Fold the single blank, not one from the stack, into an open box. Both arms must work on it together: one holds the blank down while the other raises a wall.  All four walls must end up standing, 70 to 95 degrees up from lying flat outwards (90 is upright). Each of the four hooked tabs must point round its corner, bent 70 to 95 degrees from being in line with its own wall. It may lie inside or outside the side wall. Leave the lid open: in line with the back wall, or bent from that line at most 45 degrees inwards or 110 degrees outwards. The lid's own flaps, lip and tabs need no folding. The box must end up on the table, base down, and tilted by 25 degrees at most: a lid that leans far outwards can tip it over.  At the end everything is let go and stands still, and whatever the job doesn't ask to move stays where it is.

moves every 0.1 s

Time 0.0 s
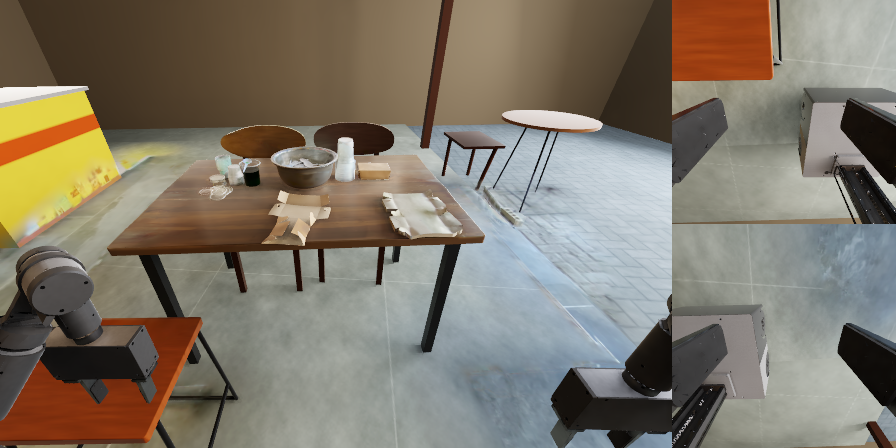C532 R603642303500600498600500497086e632612268 L398644322501600494600499500086e380612281 E500532

R500493500e500493500 L500493500e500493500 B500500501
R499487500e499486500 L499487500e500486499
R499484501e498483497 L498484500e501482497
R499482500e498481497 L498482500e501480497
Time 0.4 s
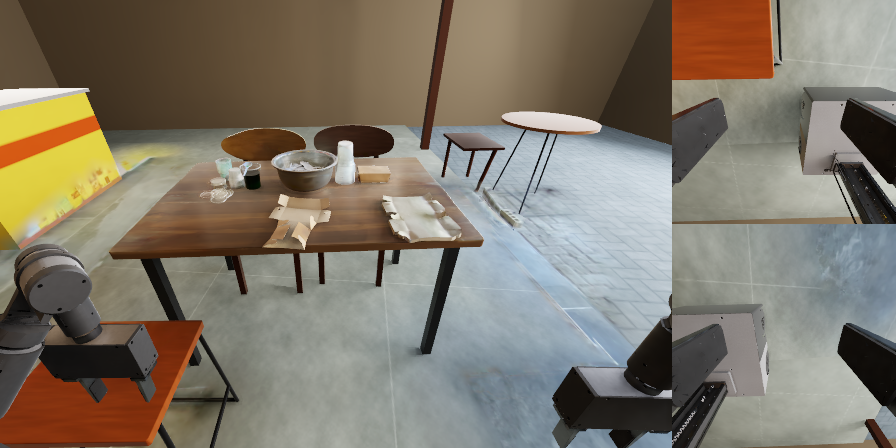C532 R607644304500600497600500498086e637615271 L402646322501600494600499501086e384615281 E500532

R499483500e499482498 L499483500e500481498
R500484500e498482496 L499484500e501481496
R500482500e498480496 L498482500e501480497
R499483500e498481498 L499483500e500481498
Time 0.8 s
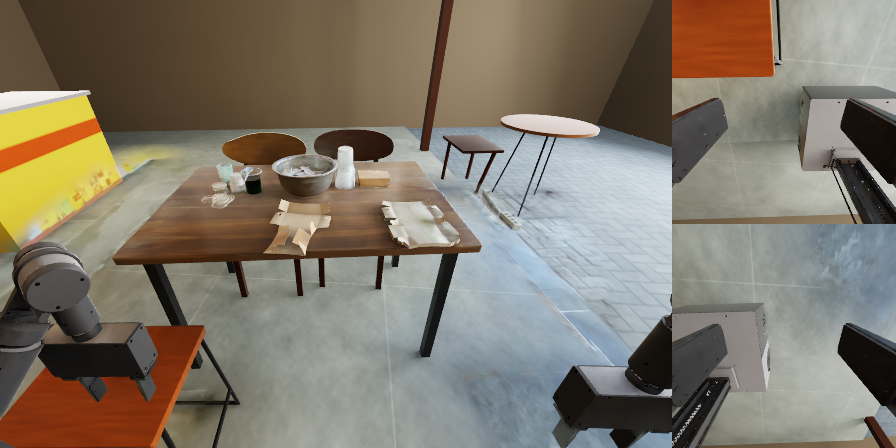C532 R604645306500600497600500498086e634616273 L399647324502600494600498501086e381616283 E500532

R499484501e497482496 L499485500e501481496
R499483500e497480495 L498483500e501479496
R499483500e498481497 L498482500e501480497
R499482500e499482499 L499482500e500482499
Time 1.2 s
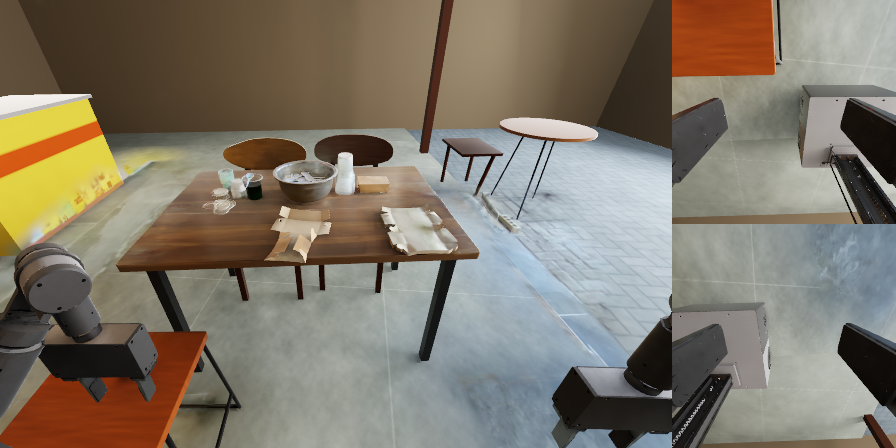C532 R605642304499600497600500497086e635613271 L400643324501600494600499500086e382612284 E500532

R499485501e498483497 L499486500e501483497
R499491500e498489497 L498491500e501489496
R499497500e499497499 L498497500e500496498
Re499500500 Le499500499
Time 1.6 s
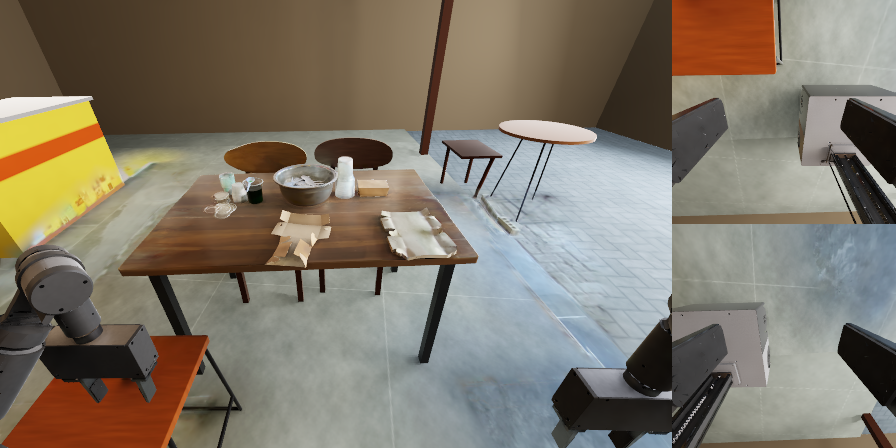C532 R602641306500600497600500497086e631612272 L396643326501600494600499500086e378611286 E500532

Re499500500 Le499500499
Re500500500 Le500500499
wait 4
B505501500
B510502500
B514502500
B518503500
B519503500
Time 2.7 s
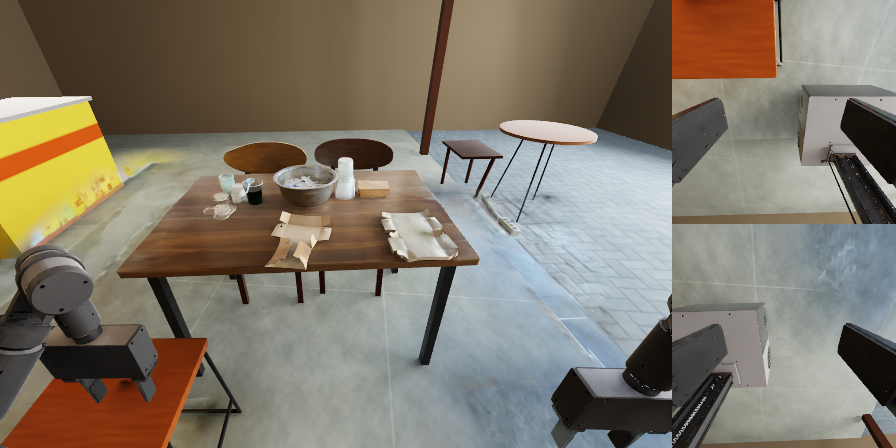C532 R606642304500600497600500497086e636613270 L401644325501600494600499500086e383613284 E500532

B519504500
B519504500
B519504500
B519504500
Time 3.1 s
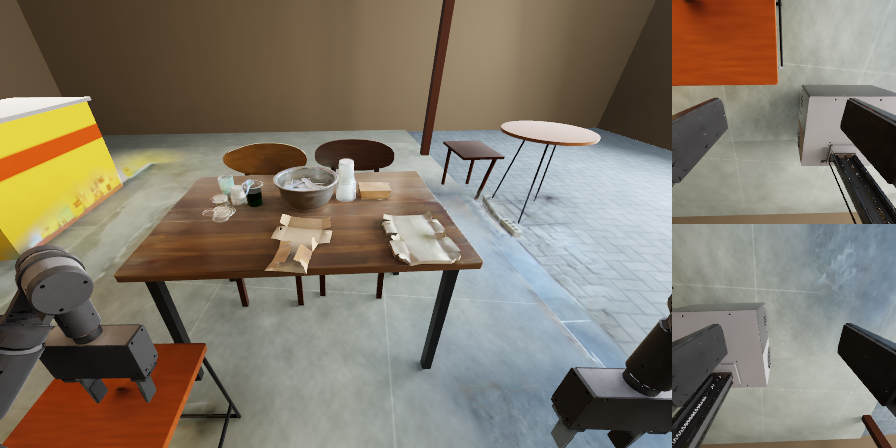C532 R604641300500600497600500496086e633611266 L399642322501600494600499499086e380611281 E500532

B519504500
B519504500
B519503500
B519503500
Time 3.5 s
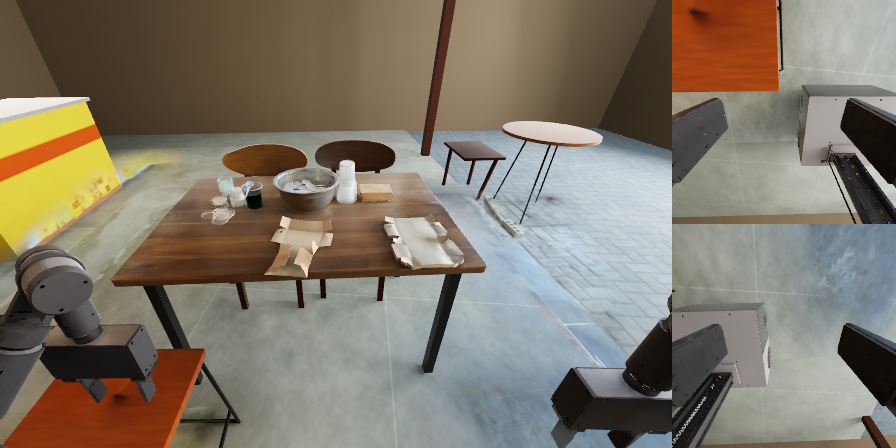C532 R602643304500600497600500497086e631613270 L396644324501600494600499500086e378613283 E500532

B519503500
B519504500
B519504500
B519504500
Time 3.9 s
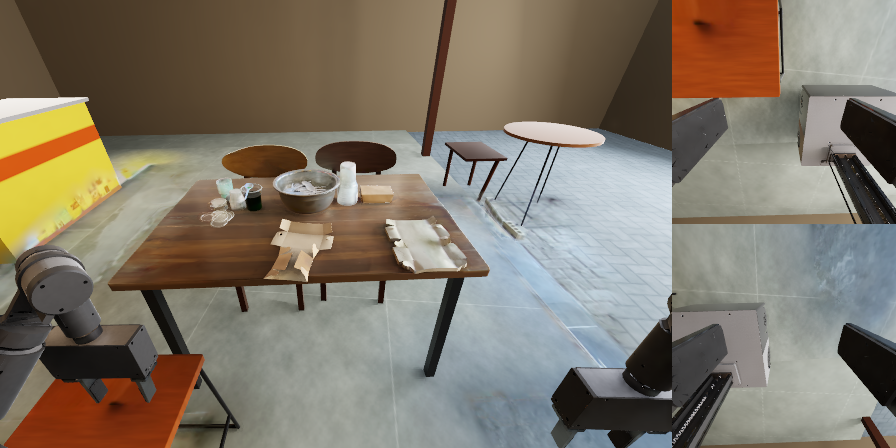C532 R604641306500600497600500498086e633612272 L398643325501600494600499501086e380611284 E500532

B520504500
B520504500
B520503500
B519503500
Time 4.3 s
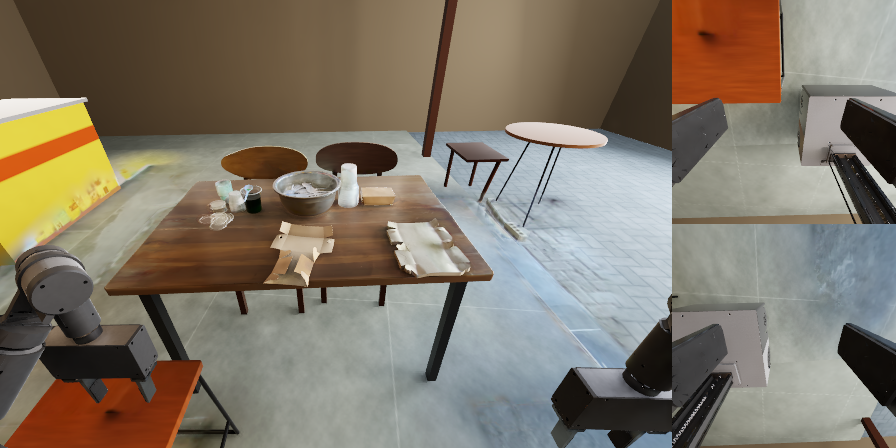C533 R606646306500600497600500498086e636616272 L400647324501600494600499501086e383616282 E500532

B519503500
B519504500
B519504500
B519504500
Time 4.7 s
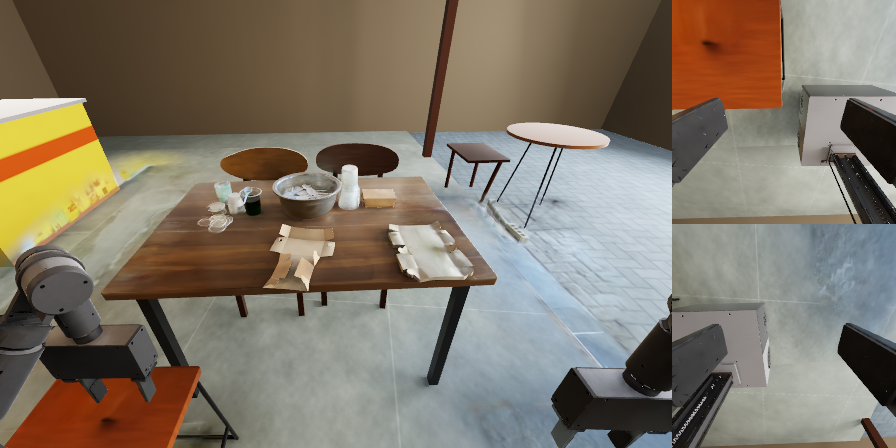C532 R603644303500600497600500497086e633614269 L398645324501600494600499500086e380614283 E500532

B519504500
B519504500
B519504500
B519503500
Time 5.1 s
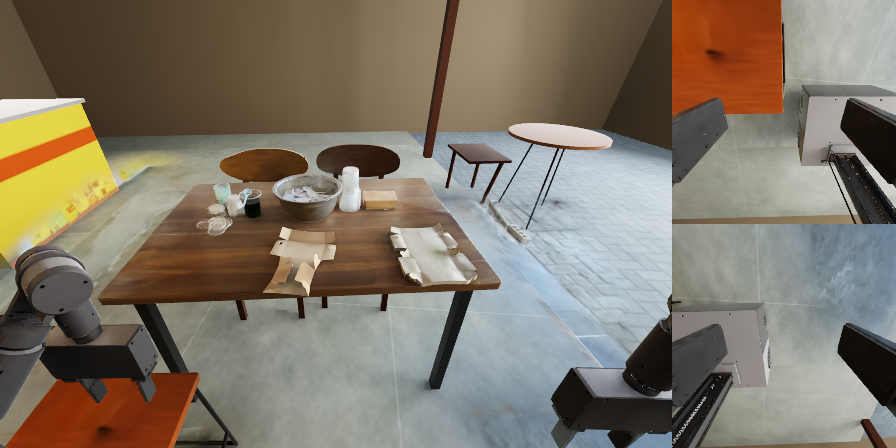C532 R603642305500600497600500497086e632613271 L397644325501600494600499500086e379612284 E500532

B519503500
B519503500
B519504500
B519504500
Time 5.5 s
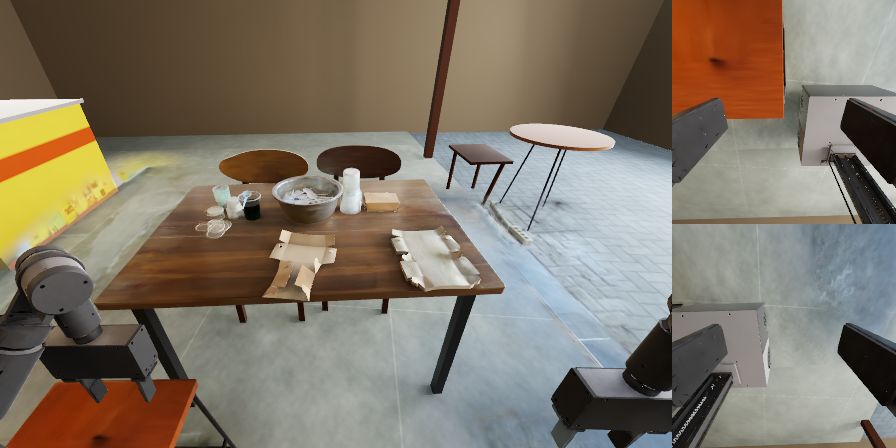C532 R603642304500600497600500496086e632612269 L398643325501600494600499499086e379612284 E500532

B519504500
B520504500
B520504500
B520504500
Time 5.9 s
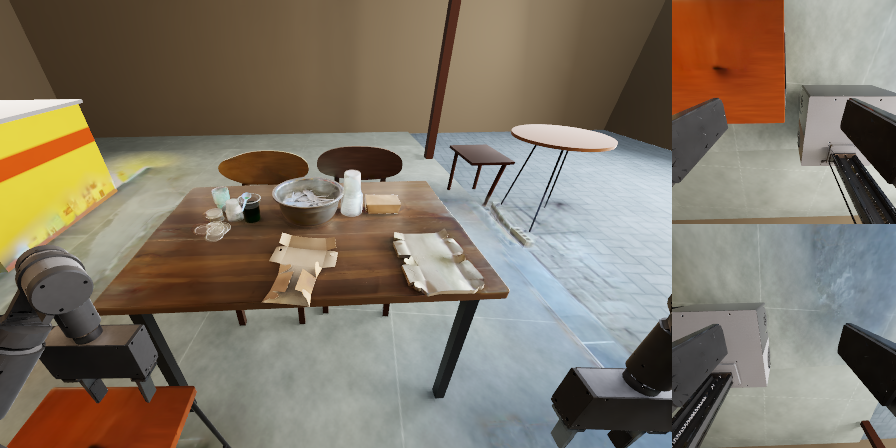C532 R603643303500600497600500497086e633613269 L398644323501600494600499500086e380613282 E500532

B519503500
B519503500
B519503500
B519504500
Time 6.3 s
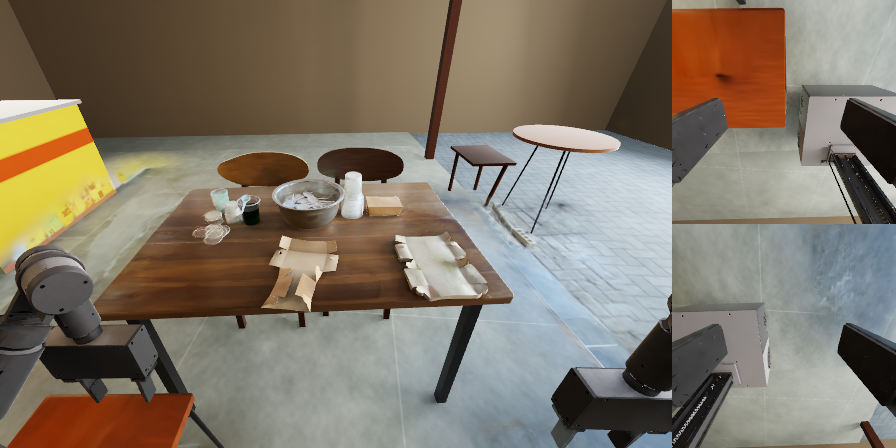C532 R605643306500600497600500497086e635613271 L400644325501600494600499500086e382613284 E500532

B519504500
B519504500
B519504500
B519504500
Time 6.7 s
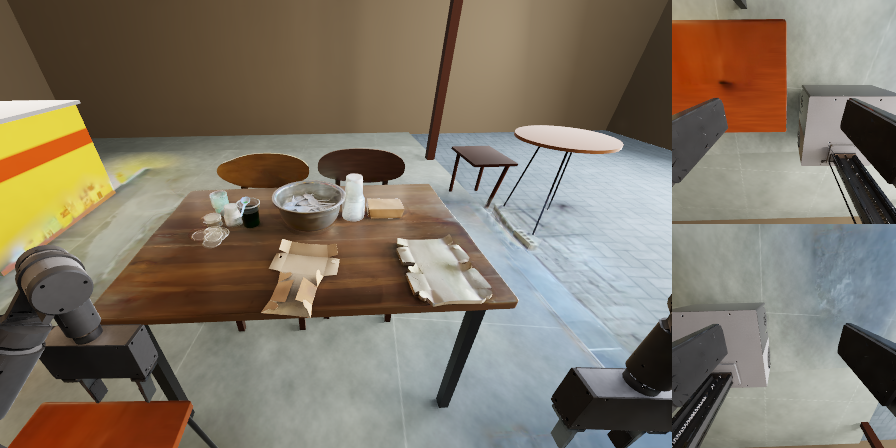C533 R602642304500600497600500497086e632613270 L397644324501600494600499500086e379613283 E500532

B519504500
B519503500
B519503500
B519503500
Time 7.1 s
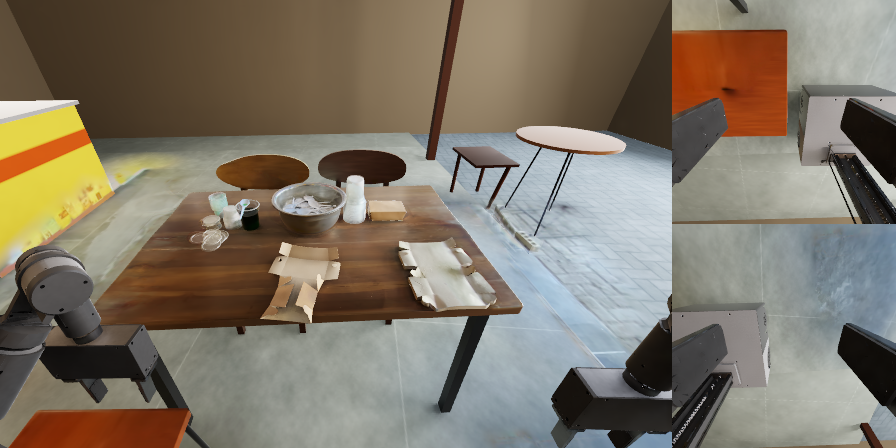C533 R603644303500600497600500496086e632614268 L398645325501600494600499499086e380614285 E500532

B519504500
B519504500
B519504500
B519504500
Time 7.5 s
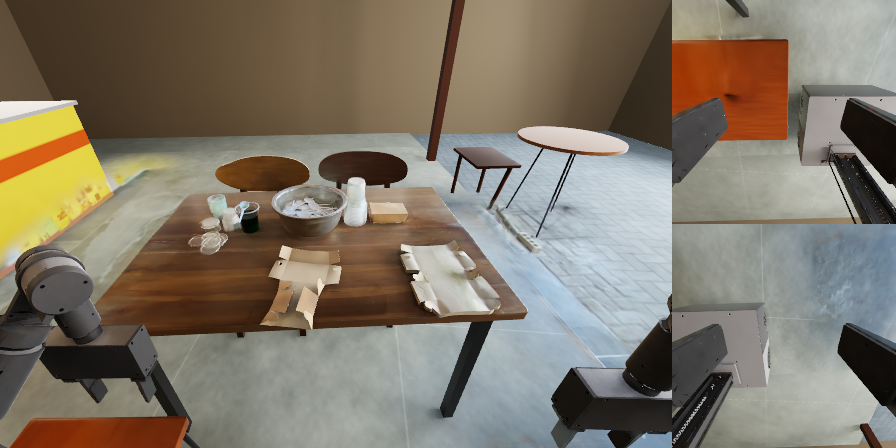C533 R604645305500600497600500498086e634616271 L398647324501600494600499501086e381616283 E500532

B520504500
B520504500
B520503500
B519503500
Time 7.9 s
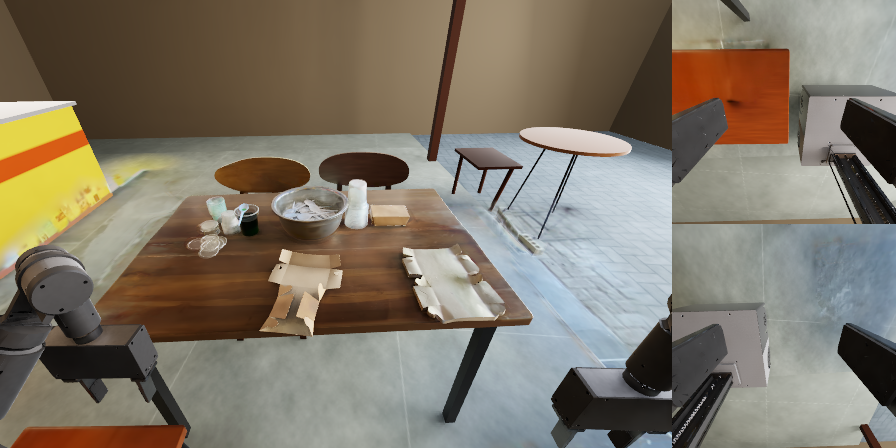C533 R606645307500600497600500497086e635615273 L400646326501600494600499501086e382615285 E500532

B519503500
B519504500
B519504500
B519504500
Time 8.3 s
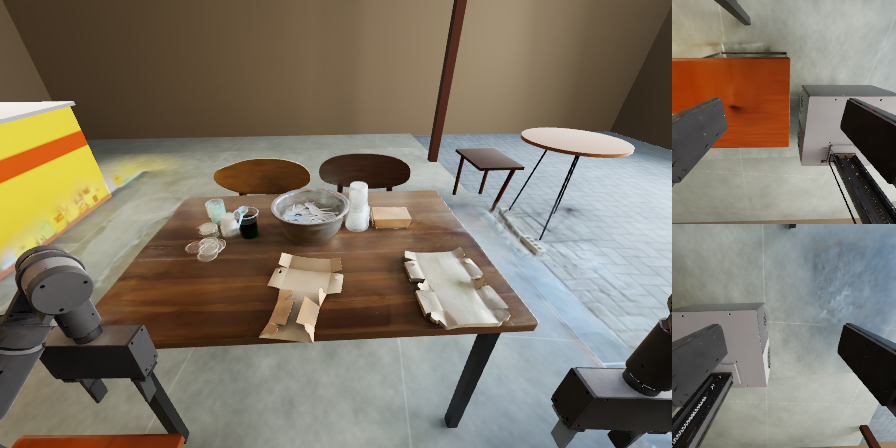C533 R603648302500600497600500497086e632619268 L397650322501600494600499500086e379619281 E500532

B519504500
B519504500
B519503500
B519503500
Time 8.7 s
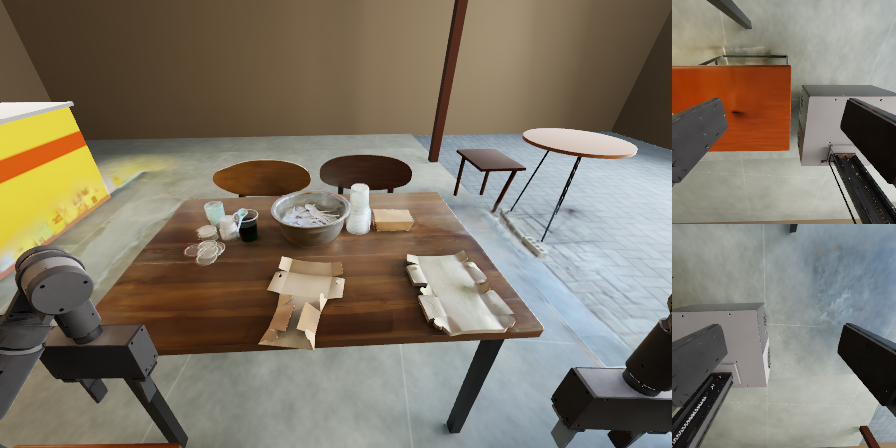C532 R602644304500600497600500496086e632614269 L397645325501600494600499500086e379614284 E500532

B519503500
B519504500
B519504500
B519504500
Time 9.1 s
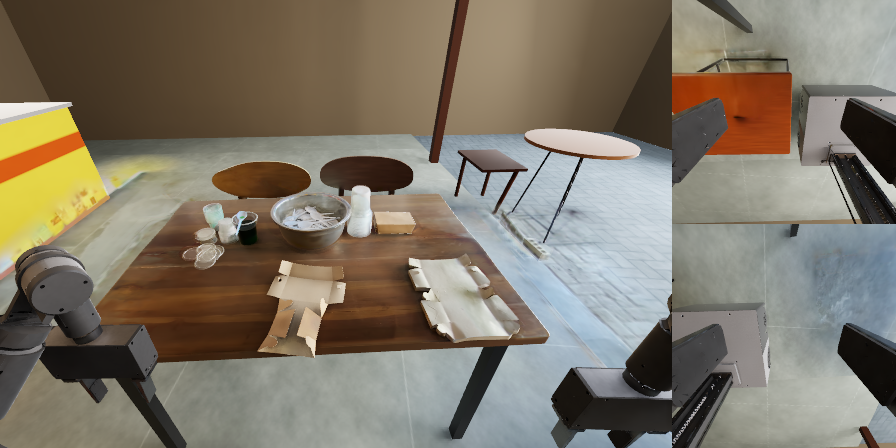C532 R597643305500600497600500497086e627613270 L392644325501600494600499500086e374613284 E500532

B519504500
B519504500
B519504500
B519503500
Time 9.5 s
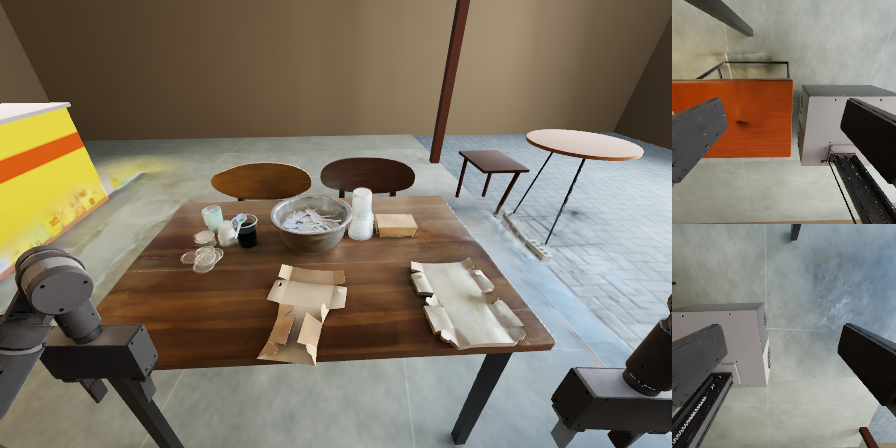C532 R601641303500600497600500497086e631611269 L396642322501600494600499501086e378611281 E500532

B520503500
B520503500
B520504500
B519504500
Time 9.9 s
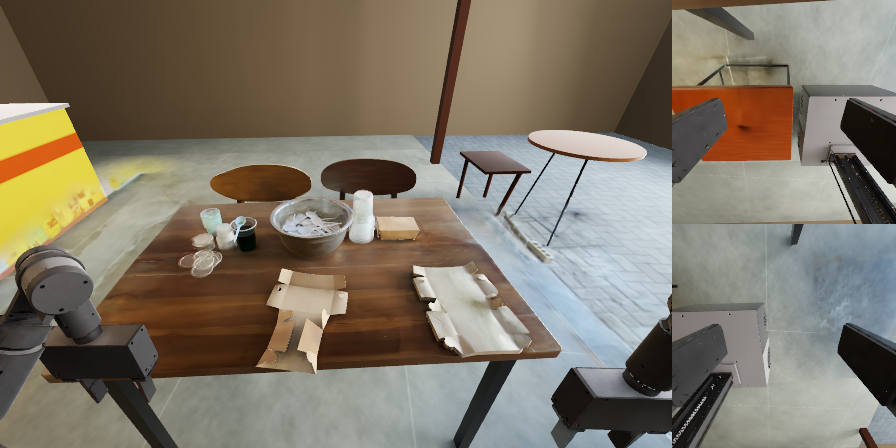C532 R605639304500600497600500497086e635610270 L400641324501600494600499500086e382609282 E500532

B519504500
B519504500
B519504500
B519504500
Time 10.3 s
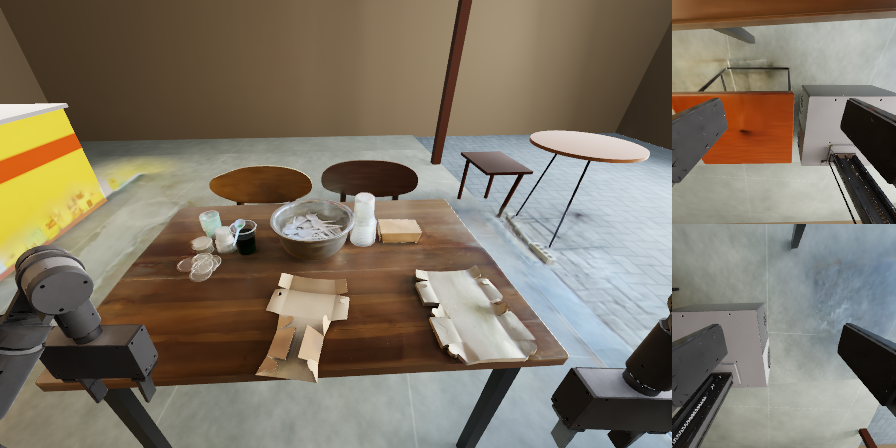C532 R603642307500600497600500497086e632612272 L397643328501600494600499500086e379612287 E500532

B519503500
B519503500
B519503500
B519504500
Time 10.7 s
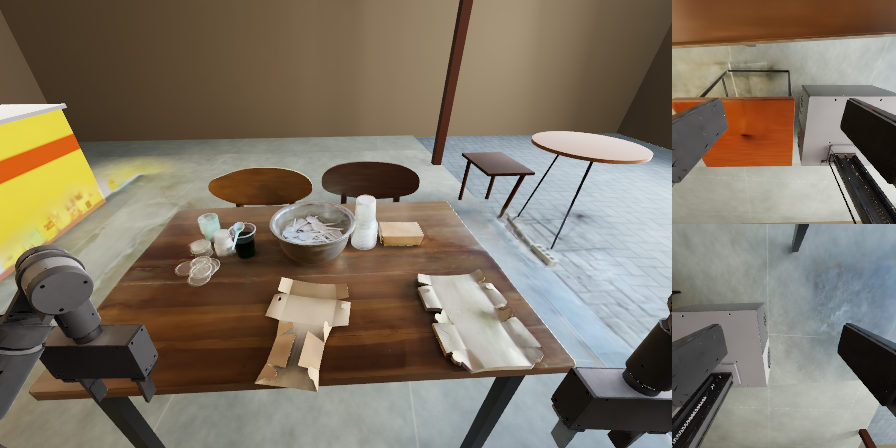C532 R601647307500600497600500497086e630618273 L395649327501600494600499500086e377617286 E500532

B519504500
B519504500
B519504500
B519504500
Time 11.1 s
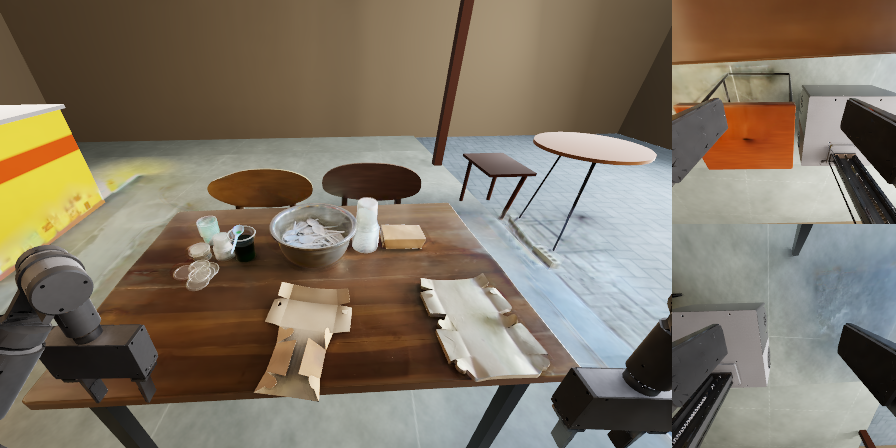C532 R603642305500600497600500496086e632613270 L397644326501600494600499499086e379612285 E500532

B519504500
B519503500
B519503500
B519503500
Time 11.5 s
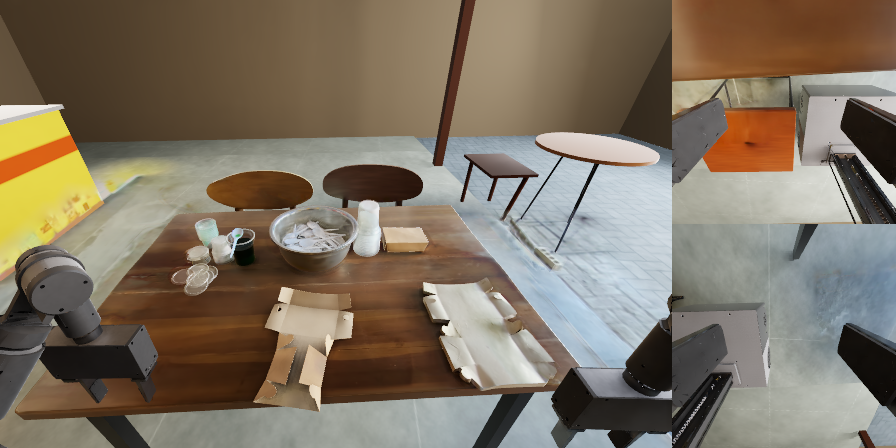C532 R603643305500600497600500497086e633614271 L398645324501600494600499501086e380613283 E500532

B520504500
B520504500
B520504500
B519504500
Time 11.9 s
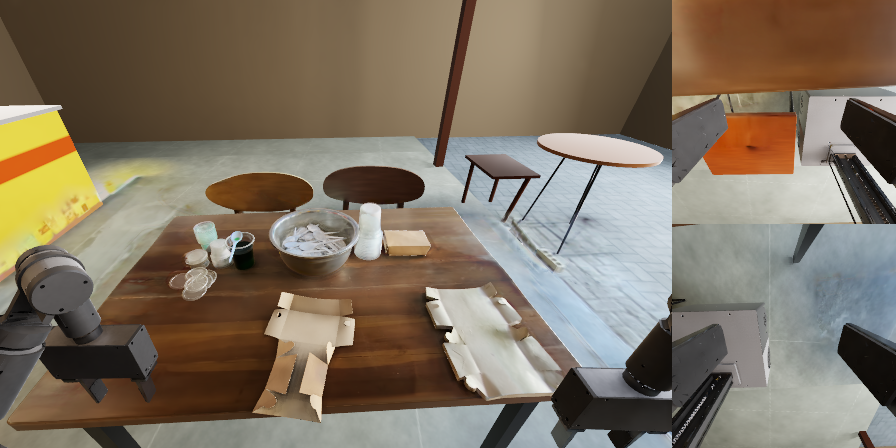C533 R603644303500600497600500496086e633614269 L398645324501600494600499500086e380614283 E500532

B519504500
B519504500
B519503501
B519503501
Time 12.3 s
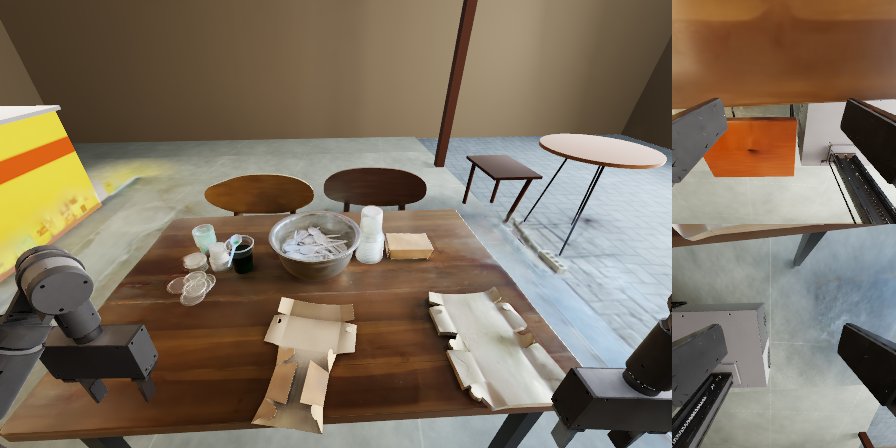C533 R606642305500600497600500497086e635612270 L400643324501600494600499500086e382612283 E500532

B519503500
B519504500
B519504500
B519504500
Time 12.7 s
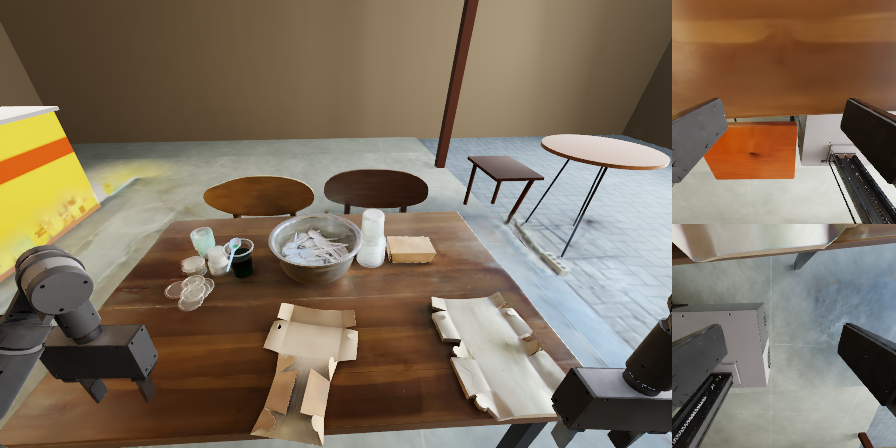C532 R608643303500600497600500497086e637613268 L402644323501600494600499500086e384613282 E500532

B519504500
B519504500
B519504500
B519503500
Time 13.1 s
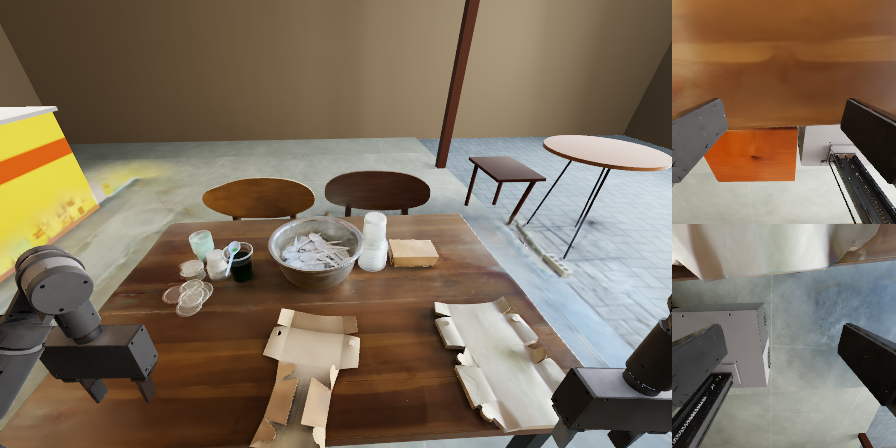C533 R603644306500600497600500498086e633615271 L397645324501600494600499501086e380614283 E500532

B519503500
B519503500
B520504500
B520504500
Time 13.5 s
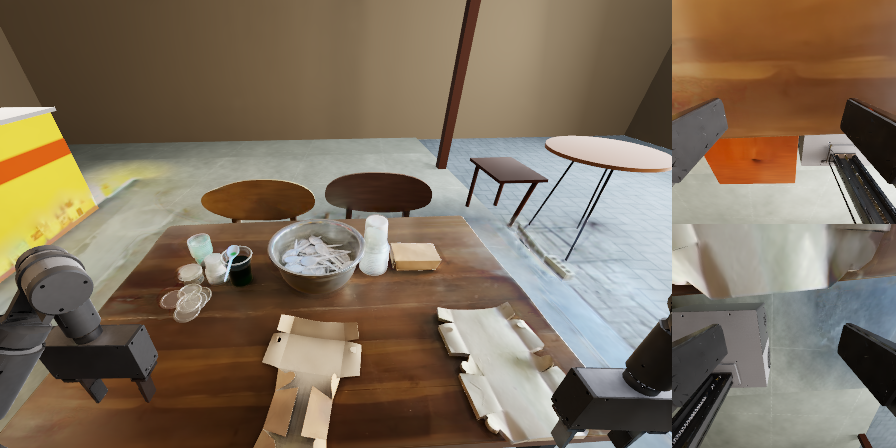C532 R601644305500600497600500497086e630614271 L395645325501600494600499500086e377614284 E500532

B520504500
B519504500
B519504500
B514503500
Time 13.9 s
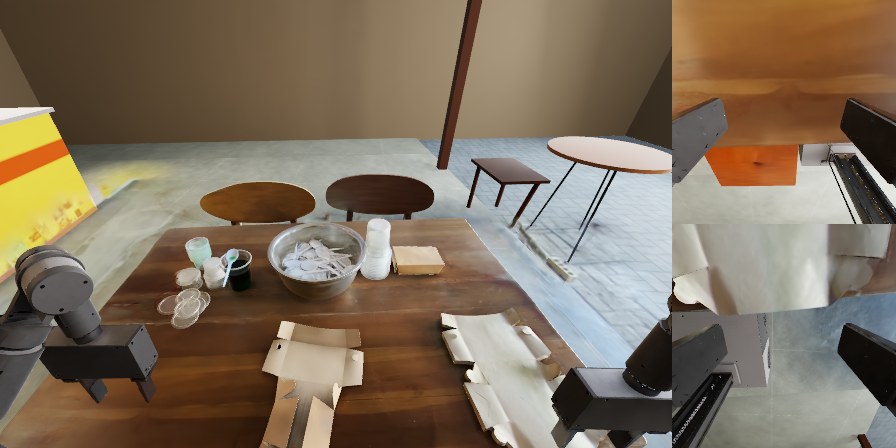C531 R603641303500600497600500497086e633611269 L398642324501600494600499500086e380611283 E500532

B509502500
hold
hold
hold
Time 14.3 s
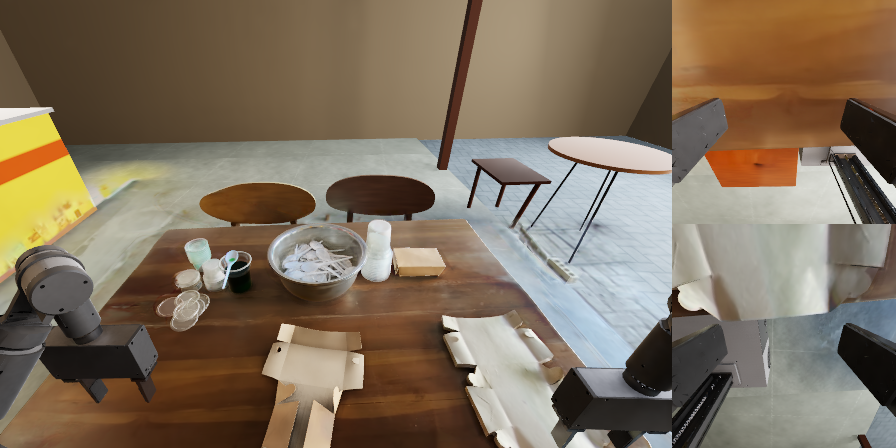C531 R604641303500600497600500496086e633612269 L399643325501600494600499499086e380612284 E500535

E500621
E500621
E500576
E500519
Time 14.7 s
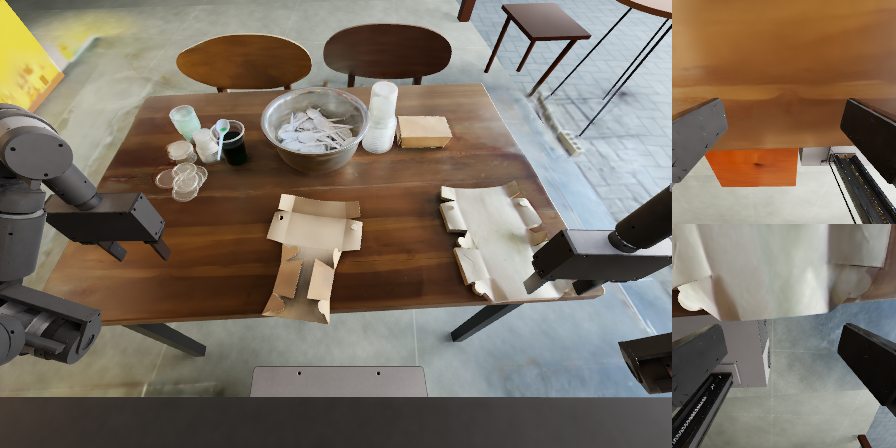C557 R605637298500600497600500496086e634607263 L400638319501600494600499499086e382607278 E500556

hold
hold
R492500500500500501460 L509499501500501498460
R484500501501500503460 L517499502500502496460
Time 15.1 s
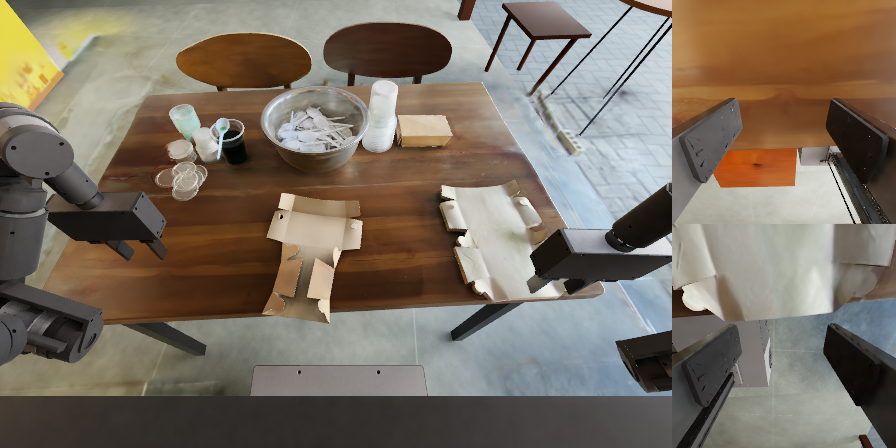C557 R603637298498600498600501496057e633608264 L402638319503600494600497499057e383607279 E500556

R467500501501501505463e496497507 L529498503501503494473
R454500501501501507476e492496511 L540497505501504492486e506497506
R451500502502500507491 L549497506501505490494e508495508
R451500502502501507500 L553497506501506489500
